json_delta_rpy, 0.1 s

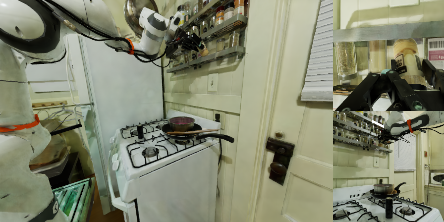R 769 121 549, 92 -12 -36, 13 99 0, 42. Camera 304 -420 327, 39 90 -21, 91 -41 -5

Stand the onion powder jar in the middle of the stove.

{"arm": {"position": {"x": -0.4, "y": -0.2, "z": -0.2}, "grip": 0.03}}
